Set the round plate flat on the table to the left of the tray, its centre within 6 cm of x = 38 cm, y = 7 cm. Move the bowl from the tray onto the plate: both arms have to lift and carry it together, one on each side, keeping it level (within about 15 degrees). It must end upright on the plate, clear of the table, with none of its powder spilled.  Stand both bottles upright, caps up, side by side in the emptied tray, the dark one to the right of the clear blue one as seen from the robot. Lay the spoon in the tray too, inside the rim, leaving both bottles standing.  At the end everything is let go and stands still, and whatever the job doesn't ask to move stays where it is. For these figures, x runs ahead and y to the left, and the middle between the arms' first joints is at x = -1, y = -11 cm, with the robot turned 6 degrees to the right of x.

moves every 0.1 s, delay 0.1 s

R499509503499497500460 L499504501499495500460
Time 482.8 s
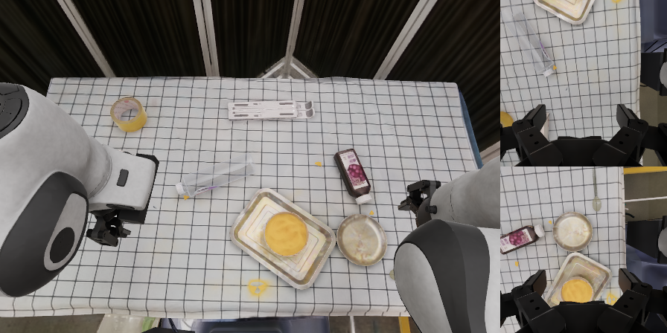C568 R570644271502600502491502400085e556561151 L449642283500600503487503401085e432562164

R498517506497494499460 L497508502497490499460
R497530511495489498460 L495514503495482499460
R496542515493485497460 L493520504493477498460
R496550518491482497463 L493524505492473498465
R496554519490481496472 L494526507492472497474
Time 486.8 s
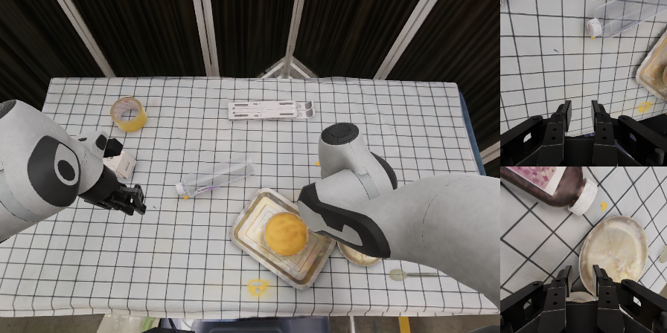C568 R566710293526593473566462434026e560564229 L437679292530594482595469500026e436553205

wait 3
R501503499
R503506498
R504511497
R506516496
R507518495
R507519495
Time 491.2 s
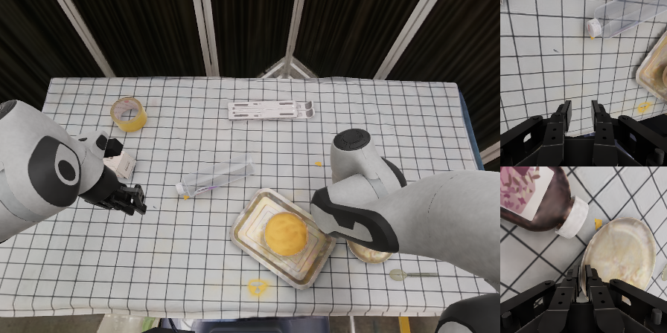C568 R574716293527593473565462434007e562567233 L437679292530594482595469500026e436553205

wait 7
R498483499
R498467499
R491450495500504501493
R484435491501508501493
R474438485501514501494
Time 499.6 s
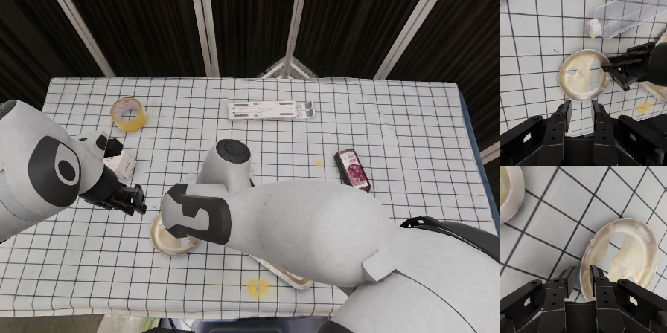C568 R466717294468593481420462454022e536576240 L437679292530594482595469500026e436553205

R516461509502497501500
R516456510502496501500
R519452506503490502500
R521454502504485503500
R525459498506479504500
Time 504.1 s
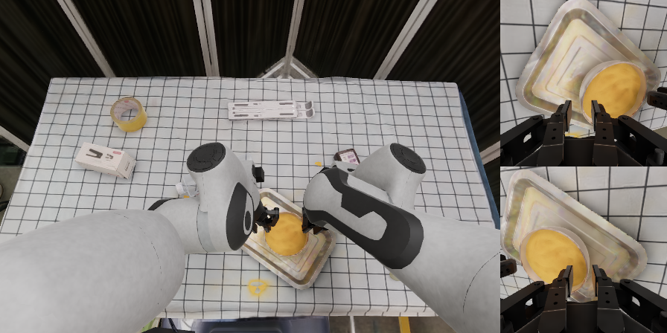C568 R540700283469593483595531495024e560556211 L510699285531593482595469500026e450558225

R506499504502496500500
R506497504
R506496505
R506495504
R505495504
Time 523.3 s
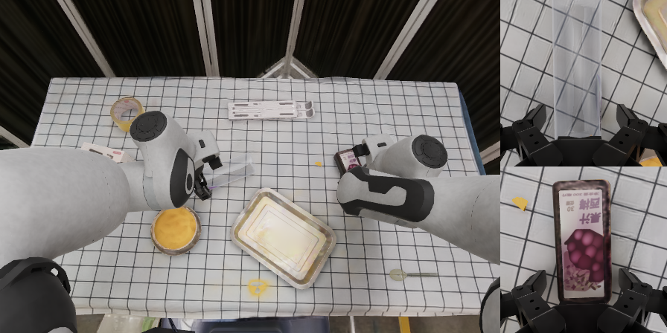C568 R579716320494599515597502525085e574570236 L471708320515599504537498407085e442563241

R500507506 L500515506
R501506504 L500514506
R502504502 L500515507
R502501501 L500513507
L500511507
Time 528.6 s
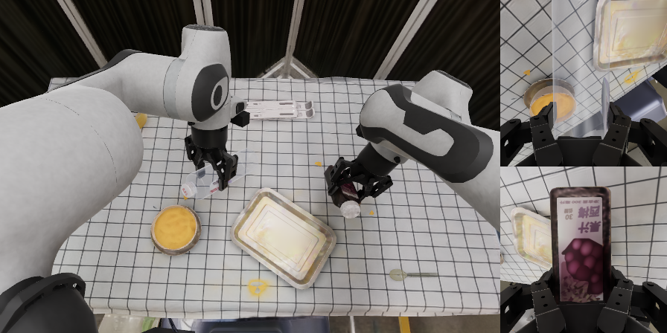C568 R556685299461583461591530473058e570563226 L481674307495585447580472448060e448564241

R476503484475517506490 L526496491476484509490
R476502484474517506490 L527500489476484509490
R476501483474517506490 L528502488476484509490
R475500483474516507490 L527502487476484510490
R475500483474516507490 L527501488476484510490
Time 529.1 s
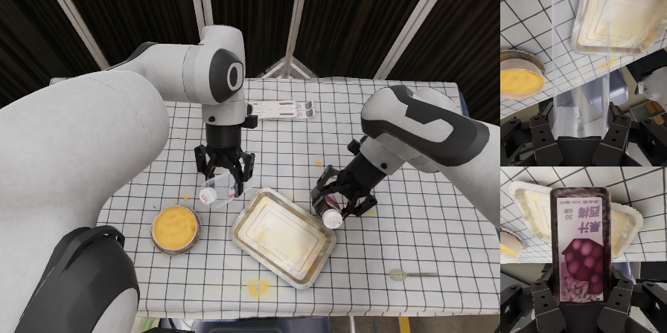C568 R545685290444565449580529448058e572566231 L489672300498567426592472473060e451571250

R475501481474516507490 L527500488476484510490
R475501479473516506490 L527499488476484509490
R475502477473515507490 L527499487476485509490
R475501476473515507490 L527499487476485509490
R475501476473515507490 L527498487477485509490
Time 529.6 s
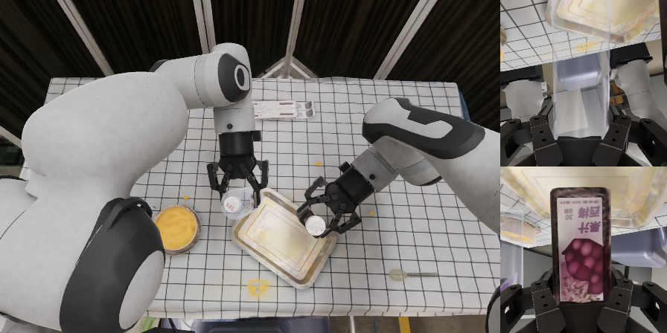C568 R534684282427542446565521427058e575570235 L499672291508545411598481499060e454579258

R475501476473515507490 L526498487477485509490
R479502480476512506490 L524498488478486509490
R483503483478510505490 L522499488479486508490
R489506490484506503490 L517502491483489506490
R495508495488504501490 L511505494487492504490
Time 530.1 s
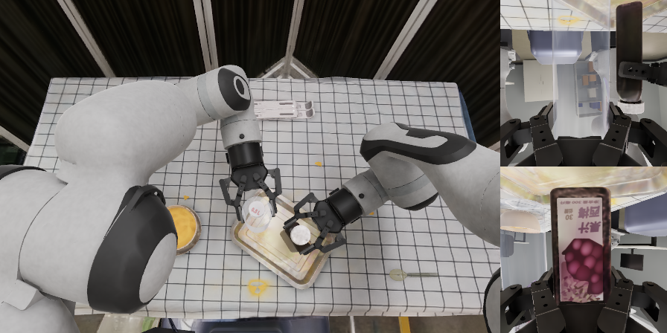C568 R525685274416522451551508415058e577572238 L508672285520525405598496520060e455584262

R498509499491502500490 L506507497491496502490
R500510501493501499490 L503507500494498500490
R501512502494501499490 L502508502496498499490
R501514503494500499490 L502509503496499499490
R502516504495500499490 L502511503497499499490
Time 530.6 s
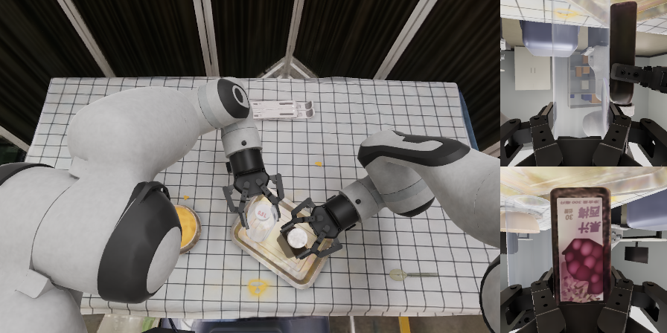C568 R523687272414519452549505413058e578574240 L509675283524519405597501524060e455586264

R502518504495500499490 L502513504497499499490
R502518505495500499490 L502514504
R502517505496500499490 L503514505
R502515505496500499490 L503512506
R502514505497499499490 L503512507
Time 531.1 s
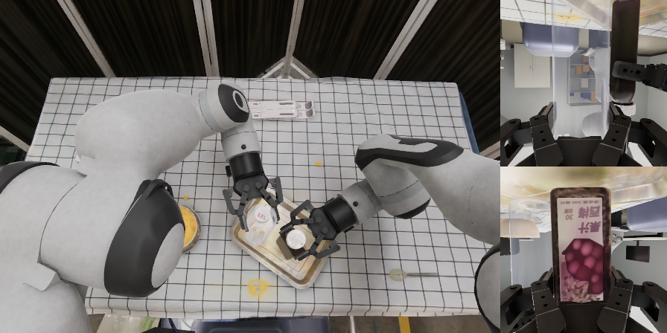C568 R523691272414518453549503413058e579576242 L509678282524517404597503525060e456588265

R503513504497499499490 L503512507
R503512504497499499490 L503511507
R503510503497499499490 L502510508
R503509503497499499490 L502508508500499497490
R503508503497499499490 L502507508500499497490
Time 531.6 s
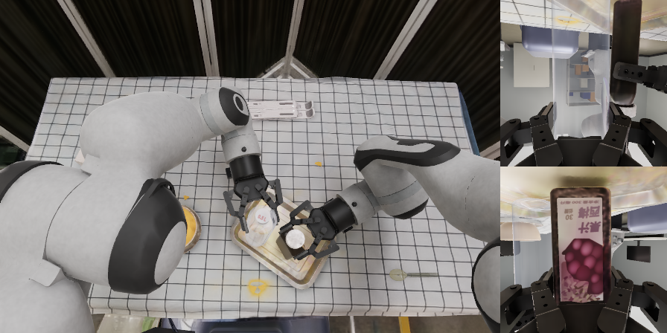C568 R523693272414518453548502412058e580578243 L509681281524517404597503525060e456589266

R503508503497499499490 L502506508500500497490
R503508503497499499490 L502505507500500497490
R503507503497499499490 L502505507500500497490
R503506501497499499490 L502504506500500497490
R503503500 L502503505499500497490
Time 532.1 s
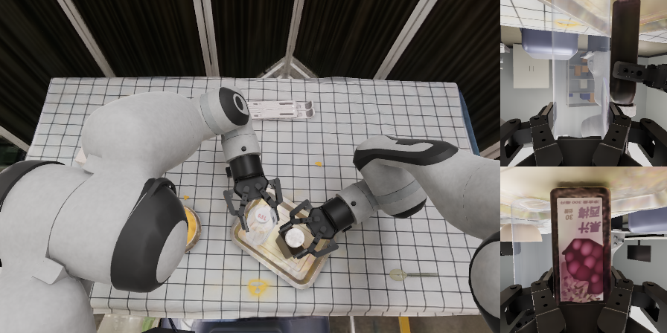C568 R523694273413517453548502412058e580579244 L509682282524518405597503525060e456590266

R502501499 L501501503
R502499498
R502499498
R501499498
R501499498
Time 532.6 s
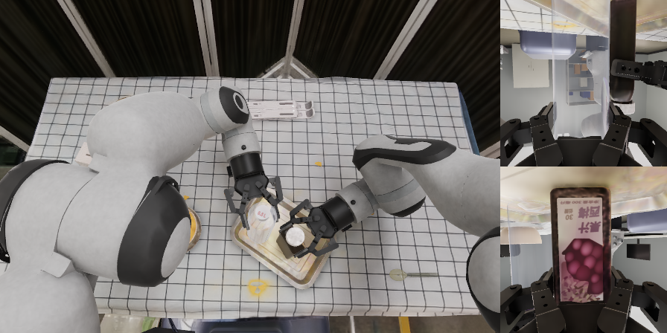C568 R524695274414517452549500413058e580580245 L510682284525516404597501525060e457592268

R500499498
R500499498
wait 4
R499499499500499500527 L500500499500500500525
R499499499500500500527 L500500499500500500525
R502498501501500500527 L499499502500500500525
R506499504501500500520 L498498505500500500518
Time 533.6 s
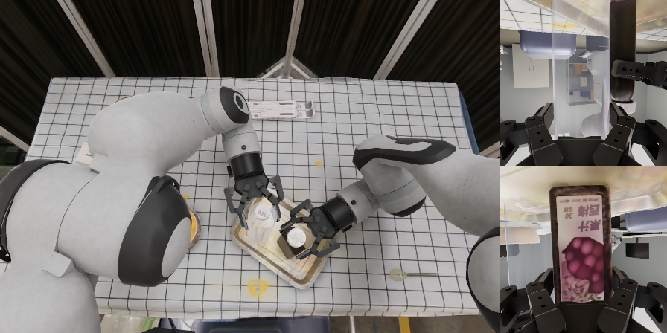C568 R524695273414517451549499413069e581580245 L510682284525516404597501525071e457592268

R519497512501500500512 L494496519500500500509
R530495519 L491493531
R535494524 L489491536
R541497520502503496500 L486488540
R545501515503504493500 L483486542
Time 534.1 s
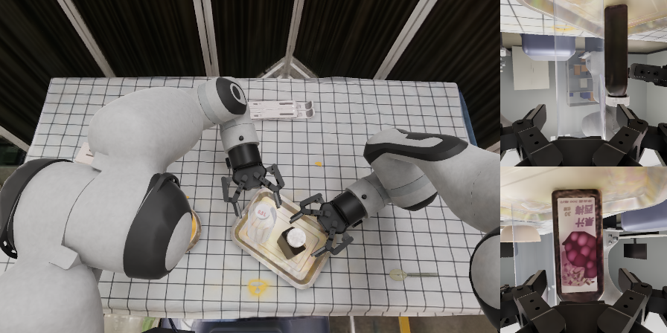C568 R532693276415518451550499413085e582580245 L508681290525517405597499525085e456595270

R543503509503505492500 L483486539498500503500
R544504501504506489500 L481482530498500503500
R544505495505507486500 L479477521499501504500
R544508491506508482500 L482478512499501504500
R544508487507509481500 L484480507499501504500
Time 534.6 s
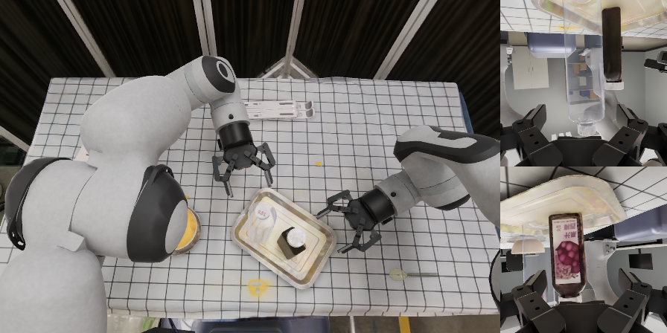C568 R549694278415529456545496411085e584577240 L503676301526516405596497526085e453601273

R544508484507509480460 L489486503499501504500
R544508483507509480460 L491490501499501505500
R544508483508510480460 L493492500499501505500
R544508483508510480460 L493492499499501505500
R545508483507509480465 L493492500499501505500
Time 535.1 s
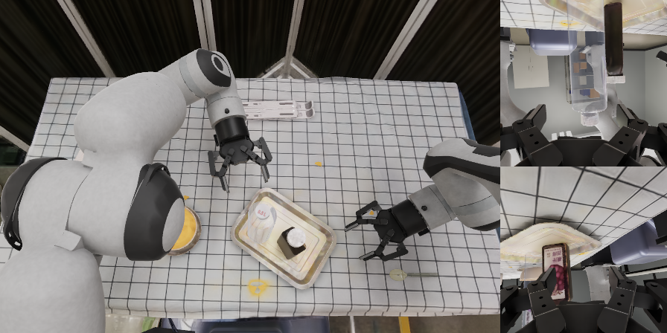C568 R566697273421551466535492407058e583569230 L502673303526516405596497526085e452601273

R545508483507509479474 L493492500499501505500
R545509483507509479483 L494493500500501504500
R545509483507509479492 L496494500
R545508483507509480500 L498496499
R546508483507509480500 L500497499
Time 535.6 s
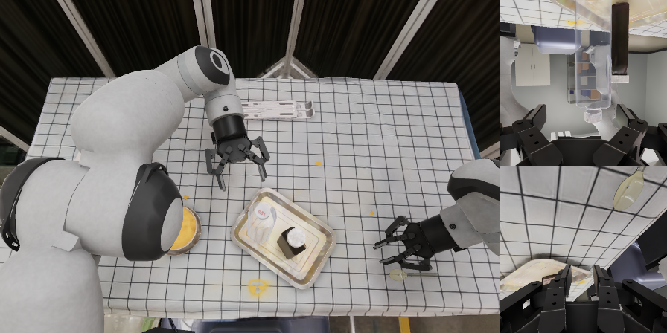C568 R583700267433571478523492403028e580562220 L500672303525517405597501525085e452600273

R547508483507509480500 L501499498
R547508483507509480500 L501501498
R546507483506509480500 L501502498
R542507484506508481500 L501502498
R533505487505506485500 L500502499
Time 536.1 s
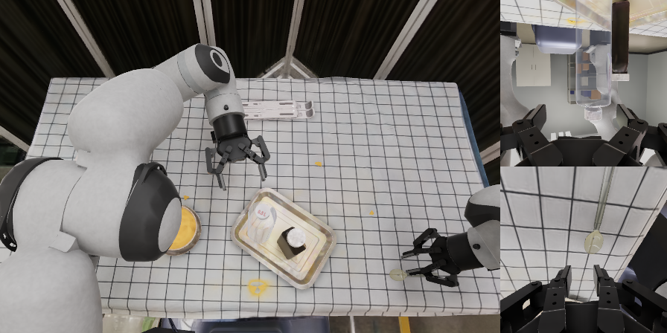C568 R601703262450586489511494401028e579558212 L500671303524517404597501525085e452600273

R526507489505506487500 L500502499
R523508491504505488500
R521510492504505488500
R518509492503504489500
R513507494502503492500
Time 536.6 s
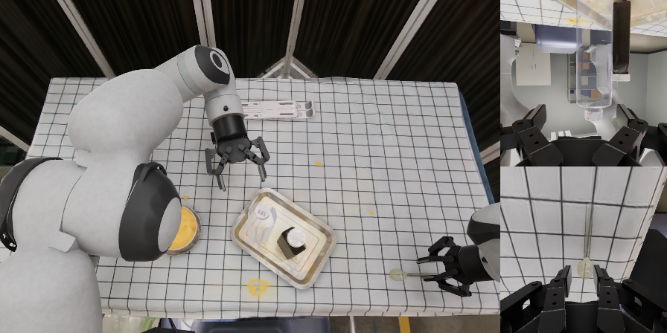C568 R610706259463593496505497400028e578557208 L500671302524516404597502525085e452600273

R510507495502503493500
R508507496502503493500
R508509496502503493500
R506510497502503493500
R506511498502503493500
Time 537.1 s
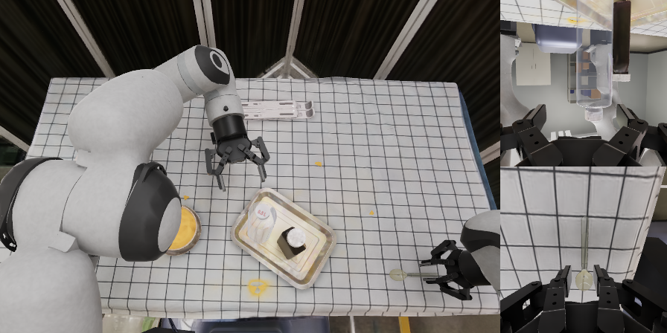C568 R613708257469595498502498400028e578557208 L500671302524516404597502525085e452600273

R504510499502502494500
R502508500502502496500
R501506501501502497500
R501505503501501498500
R501504503501501498500
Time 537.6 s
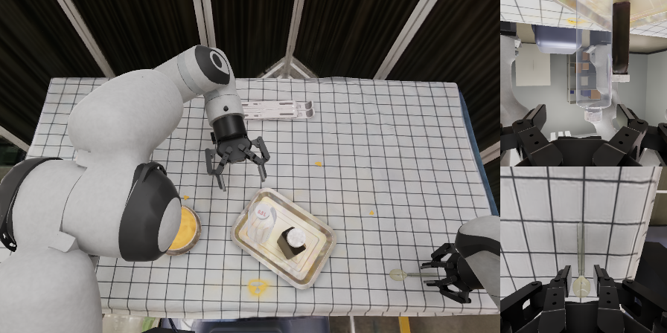C568 R614710256472596499501499400028e578557208 L500671302525517404597502525085e452600273

R501504503501501498500
R501504502
R501504501
R501503500
R502502499
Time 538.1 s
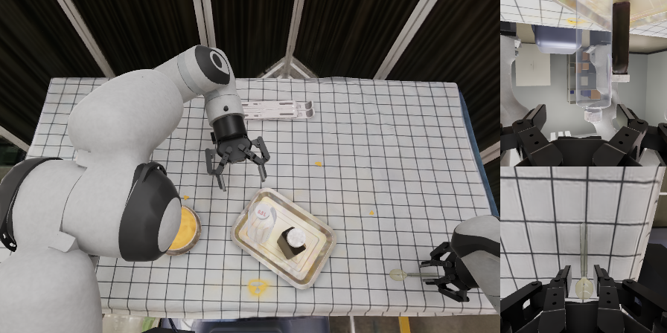C568 R614710257474597500500500400028e578557208 L500671302525517404597502525085e452600273

R502501499
hold
hold
hold
hold
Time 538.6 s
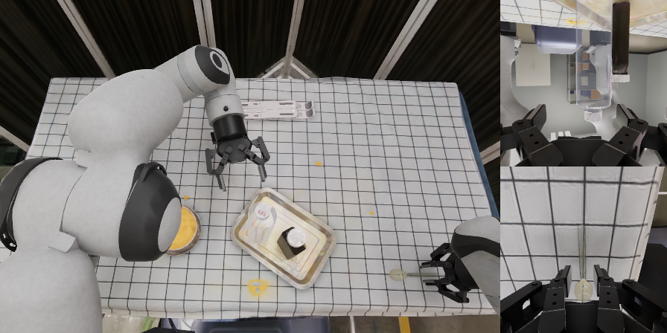C568 R614711257474597500499500400028e578557209 L500671302525517404597501525085e452600273

hold
R499503501
R499507500
R498510500
R498512499
R498513498
R499509498
R499509498
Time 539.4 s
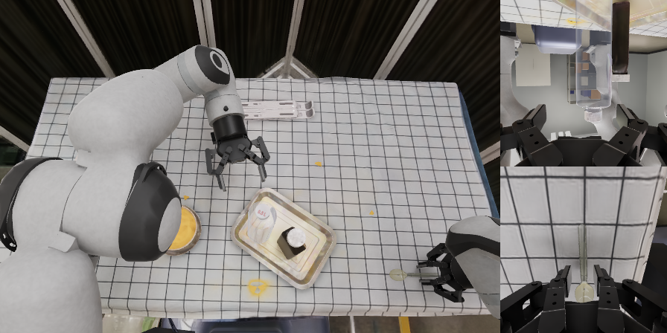C568 R613714257474597500498499400028e579558211 L500671302525517404597501525085e452600273

R499508499
R499508499
R499507499
R499505499
R500504500
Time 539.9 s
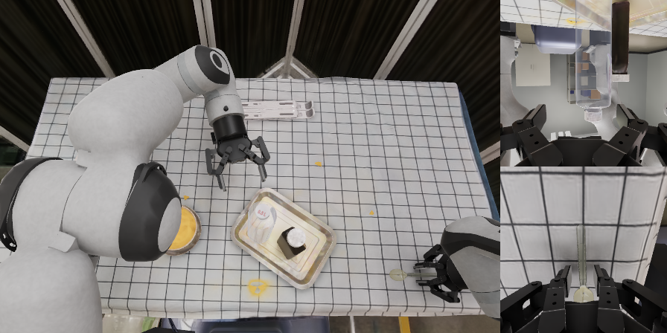C568 R612716257474596500498499400028e580559213 L500671303525517405597501525085e452600273

R501502500
hold
hold
hold
R501501500501499500472
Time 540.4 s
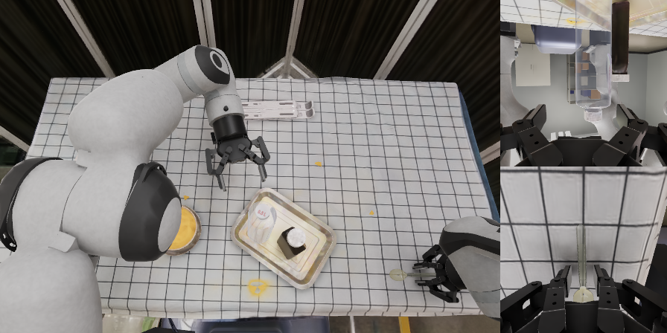C568 R612717257474597500499499400028e580560214 L500671303525517405597501525085e452600273

R501501500501500500472
R501501500501500500476
R500500499500500500485
R500500499500500500492
R500500499500500500492
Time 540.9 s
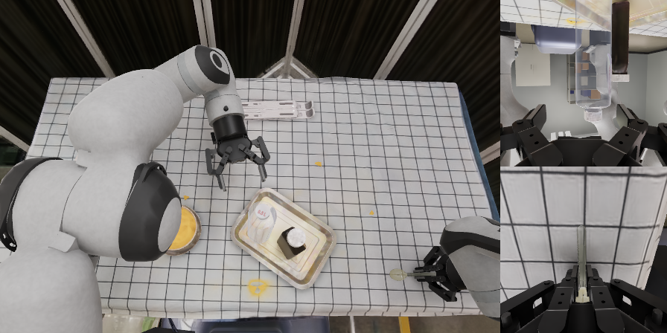C568 R612717257474597501499501400008e580559213 L500671303525517405597501525085e452600273

R500500499500500500492
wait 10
R499494500
R499488500
R499478500
R499469500
R496462499
R494458499499503500492
R480462503497506501492
R466467507495509502492
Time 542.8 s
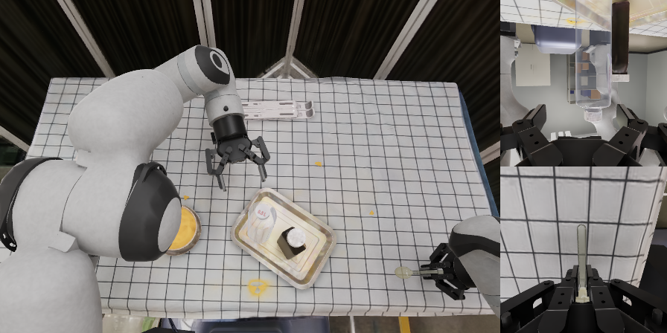C568 R613710258474597501500501400008e577557208 L500671302525516405597501525085e452600273

R464474507494508502492
R457480510493509501492
R453484512492510501492
R451486513492511501492
R450487514492511502492
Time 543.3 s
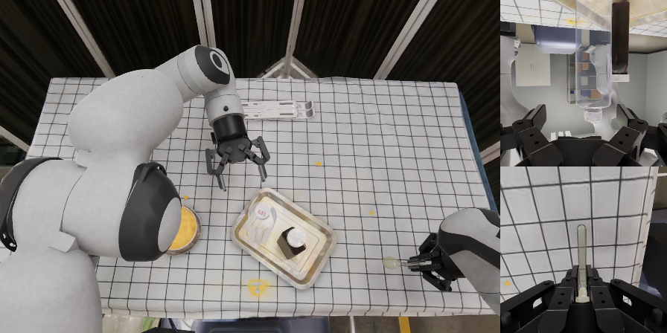C568 R601703262472596498490495401008e571555202 L500671302525516405597501525085e452600273

R449488515492512502492
R450489515492512503492
R449490516492513503492
R449491517492513503492
R450491518492513502492
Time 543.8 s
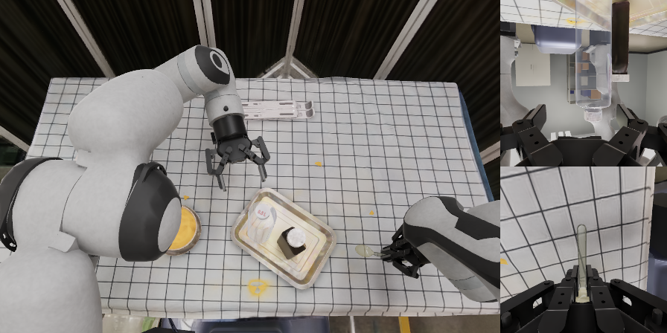C568 R584702268469595494478486403008e567554202 L500671302525516405597501525085e452600273

R450492520492513502492
R449493521492513503492
R450494520492512503492
R450498521491512503492
R450502521491513503492
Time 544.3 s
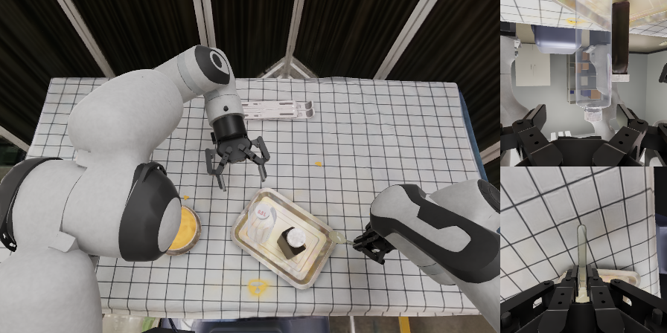C568 R568701275466594492465479409008e564554204 L500671303525517405597501525085e452600273

R451505521491513503492
R451508521490512503492
R451510521490512503492
R452511522491512503492
R456512521492512503492
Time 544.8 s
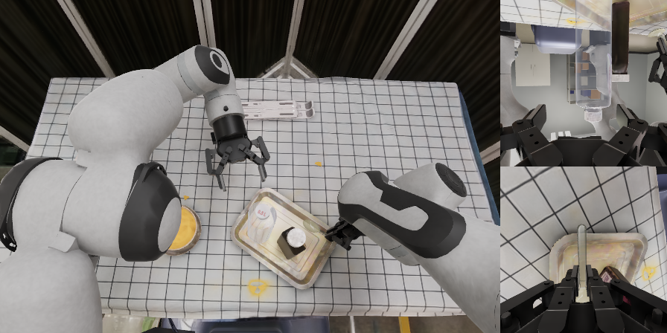C568 R551703281462592488454470416008e563556211 L500671303525516405597501525085e452600273

R462512519493511502492
R473510515495508501492
R481510512496506500492
R487511510497505500492
R490513509498504500492
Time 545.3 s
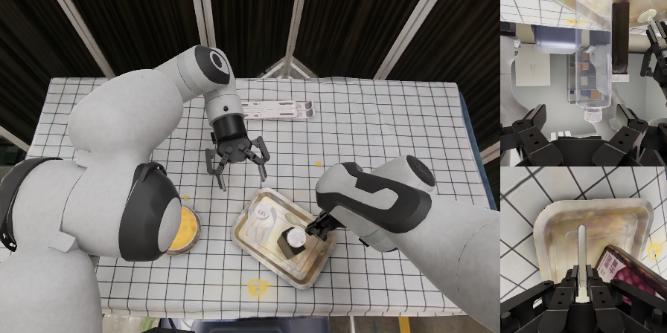C568 R541707285458590486448464422008e563559220 L500671303525516405597501525085e452600273

R492514507498503499492
R492511506
R492509506
R493508506
R493507507
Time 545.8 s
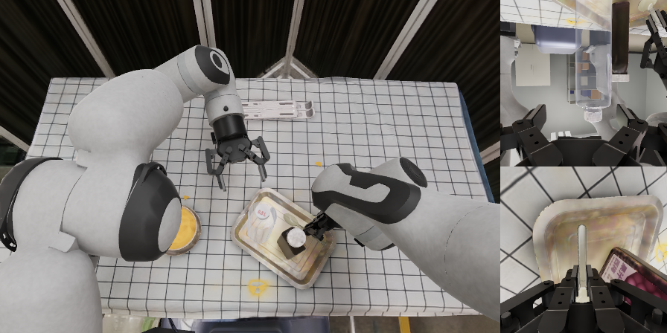C568 R541712285458590485447463424008e563561224 L500671302525517405597501525085e452600273

R493507506
R493508506
R493507506
R493505506
R493503506
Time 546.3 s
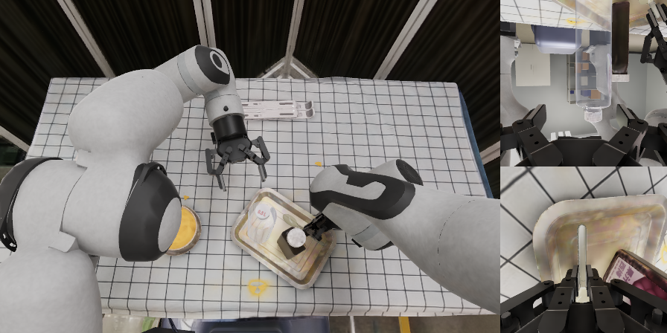C568 R540715285458590485446463425008e564563227 L500671302525517405597501525085e452600273

R494501506
R494499506
R494499506
R494499505
R495499504
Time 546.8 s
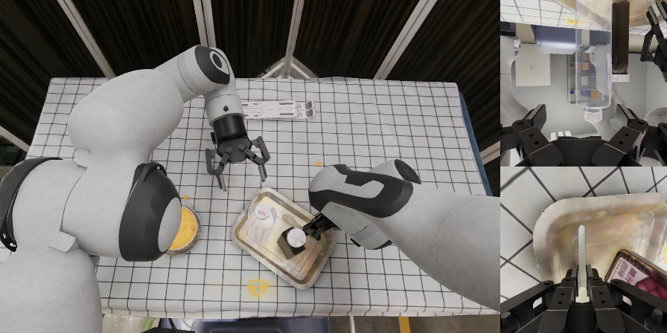C568 R540715286458590485446463425008e564563228 L500671302525517405597501525085e452600273

R497500503
hold
hold
R502500500
hold
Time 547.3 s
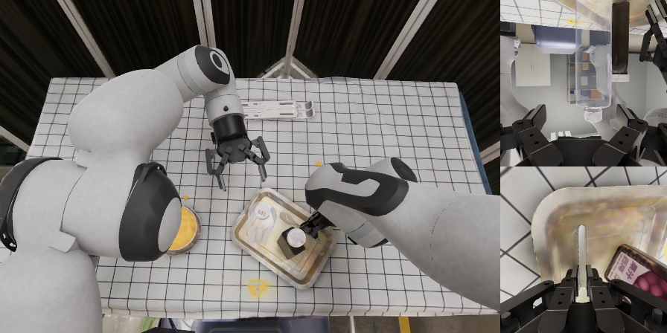C568 R539715287458590486446463424008e563563228 L500671302525517405597501525085e452600273

hold
hold
hold
R500499499500500500514
R500499499500500500514
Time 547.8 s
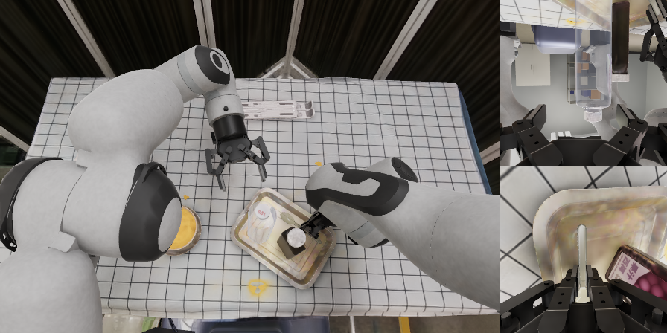C568 R539715287458590486446463424009e563563228 L500671302525517405597501525085e452600273

R500499500500500500513
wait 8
R502497500
R503494500
R511478503
R518463505
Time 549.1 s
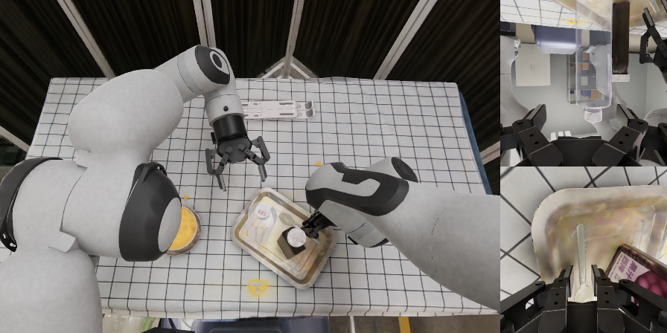C568 R539715287458590486446463425022e563563227 L500671302525517405597501525085e452600273

R522446506
R524434505
R521436502
R517443498
R511460495
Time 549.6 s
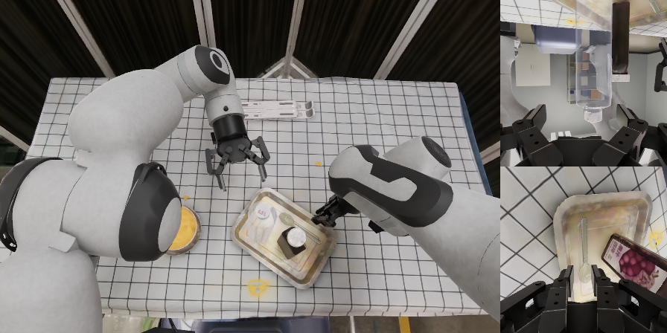C568 R546698292458590487446464424022e563558216 L500671302525517405597501525085e452600273

R508473493
R505486492
R504494492
R504497492
R504498493
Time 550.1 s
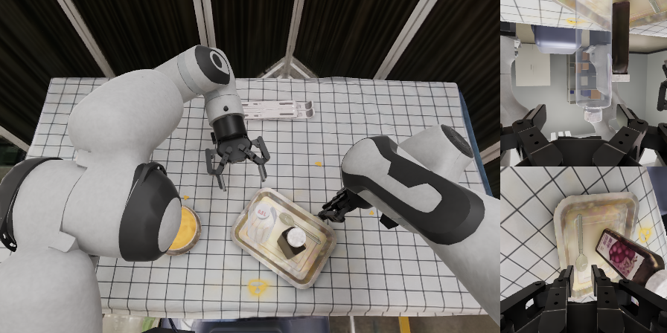C568 R547689292458590488445464424022e562556209 L500671302525517405597501525085e452600273

R504498493
R504498493
R504498494
R503498497
R501498498
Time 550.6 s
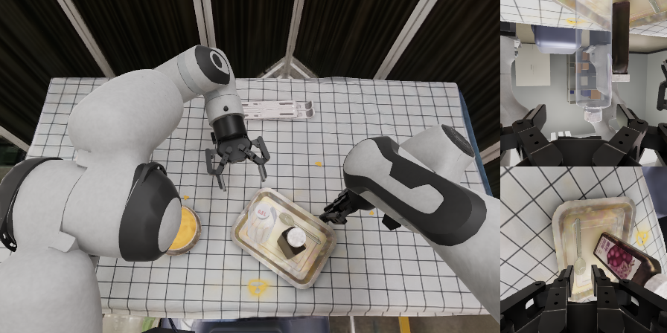C568 R548689290458590486446463424022e562555209 L500671302525517405597501525085e452600273

hold
hold
hold
hold
hold
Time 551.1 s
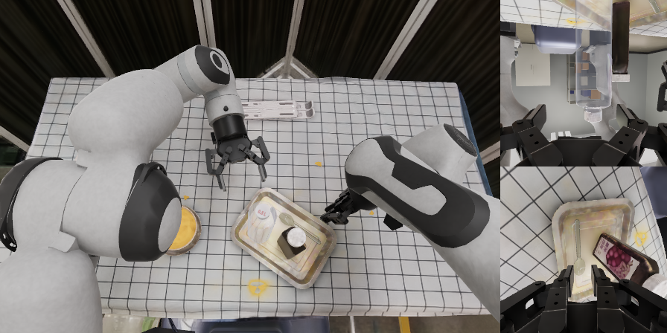C568 R549689290458590486446463424022e562555208 L500671302525517405597501525085e452600273

hold
hold
hold
hold
hold
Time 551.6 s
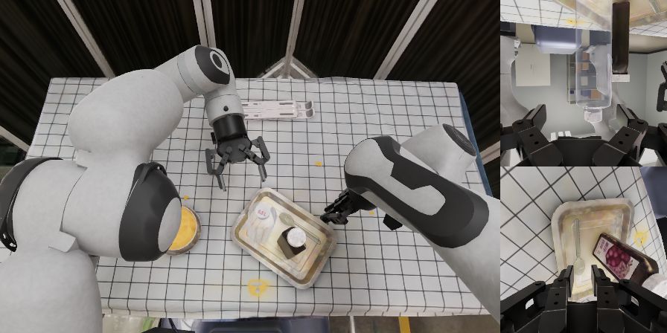C568 R548689290458590486446463424022e562555208 L500671302525517405597501525085e452600273

hold
hold
hold
hold
hold
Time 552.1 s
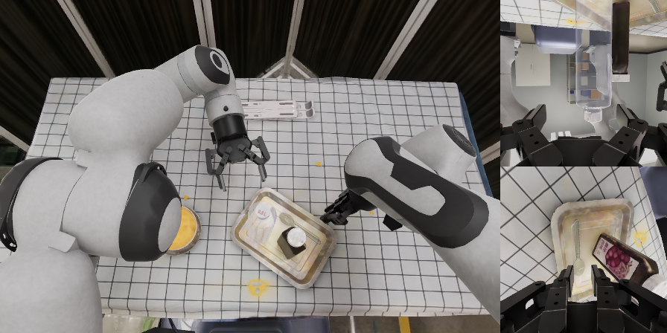C568 R548689290458590485446463425022e562555208 L500671302525517405597501525085e452600273

hold
hold
hold
hold
hold
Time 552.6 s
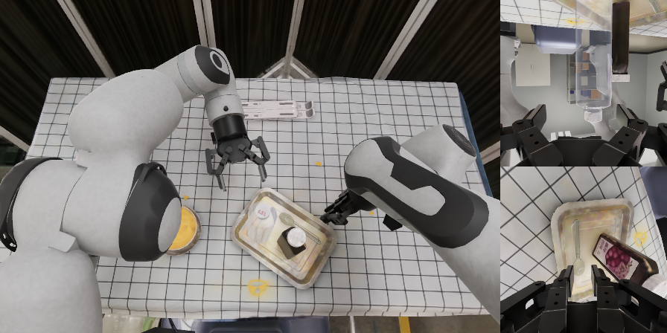C568 R548689290458590485446463425022e562555208 L500671302525517405597501525085e452600273

done
